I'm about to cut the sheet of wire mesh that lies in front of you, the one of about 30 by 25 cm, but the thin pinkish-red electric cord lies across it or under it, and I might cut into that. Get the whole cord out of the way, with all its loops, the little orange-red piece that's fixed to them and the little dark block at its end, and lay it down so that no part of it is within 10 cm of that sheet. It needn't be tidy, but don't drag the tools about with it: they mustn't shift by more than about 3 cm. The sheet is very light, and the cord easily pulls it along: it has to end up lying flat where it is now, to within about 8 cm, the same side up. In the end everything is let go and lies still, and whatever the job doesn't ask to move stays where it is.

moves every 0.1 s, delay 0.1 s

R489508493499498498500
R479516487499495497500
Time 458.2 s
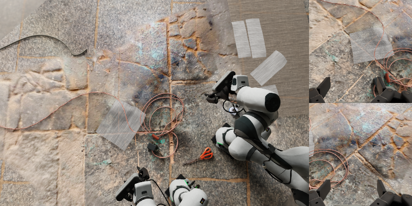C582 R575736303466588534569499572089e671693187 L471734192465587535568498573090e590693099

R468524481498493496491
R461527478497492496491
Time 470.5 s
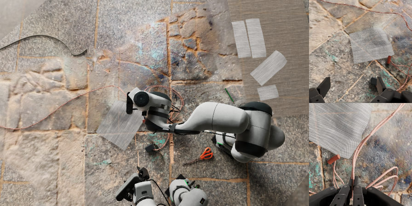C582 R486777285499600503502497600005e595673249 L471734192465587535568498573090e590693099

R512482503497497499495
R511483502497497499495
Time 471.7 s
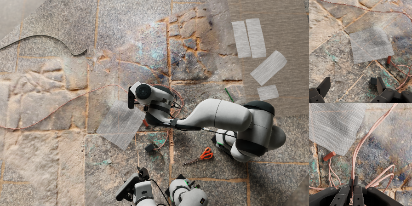C582 R488774289500600501501499600005e597672250 L471734192465587535568498573090e590693099

R505491496
R503496498
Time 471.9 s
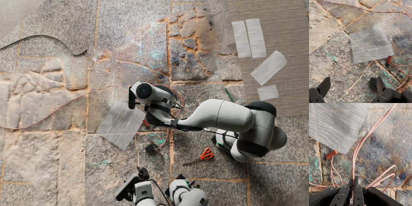C582 R489771289499600500500500600005e598672249 L471734192465587535568498573090e590693099

R502501498
R501504498
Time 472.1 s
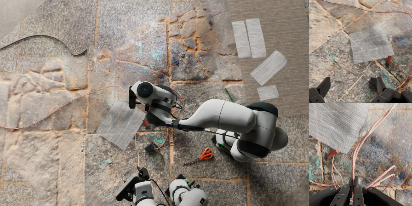C582 R489771289499600500500500600005e599671249 L471734192465587535568498573090e590693099

R500505498
R500503499
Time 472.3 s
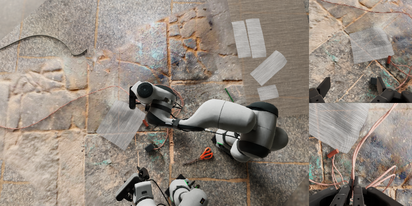C582 R490771288500600499500501600005e599671249 L471734192465587535568498573090e590693099

R499502500
R498501501
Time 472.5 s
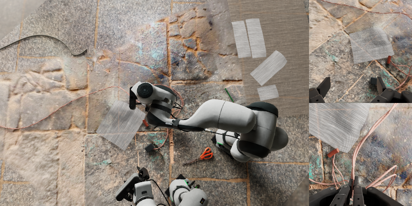C582 R490772288500600499500501600005e599671249 L471734192465587535568498573090e590693099

R498500501
R497500501
R497500501
R497500501
R498500501
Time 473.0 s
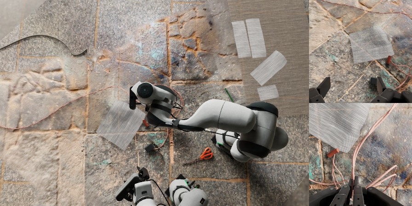C582 R490772288500600499500501600005e599671249 L471734192465587535568498573090e590693099

hold
hold
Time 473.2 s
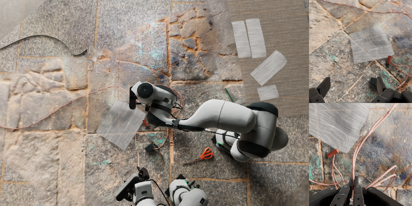C582 R490772288499600499500501600005e599671249 L471734192465587535568498573090e590693099

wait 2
R503487503500499499495
R507474505
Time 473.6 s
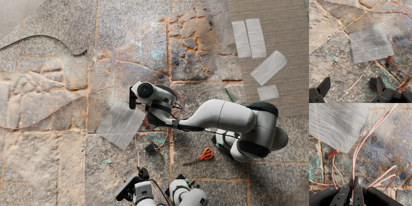C582 R490771289499600499500501600005e599671249 L471734192465587535568498573090e590693099

R513454509501497499495
R520436512500495499495
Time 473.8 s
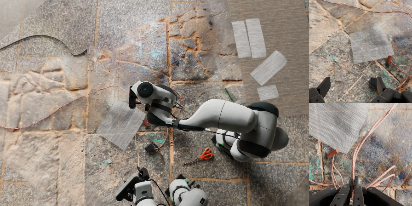C582 R490768290499600500500500600005e600671248 L471734192465587535568498573090e590693099

R525427516500494499495
R528424520500494499495
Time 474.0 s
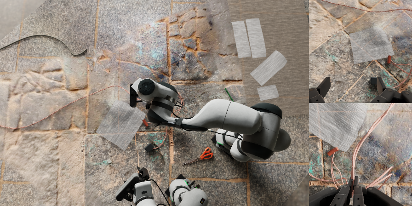C582 R493758292499600500497500600005e603669247 L471734192465587535568498573090e590693099

R532433530500494499495
R533443538500494498495
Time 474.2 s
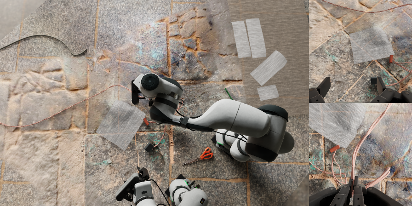C582 R497747296498600501494499600005e606668245 L471734192465587535568498573090e590693099

R532459543499494498495
R529472543499495498495
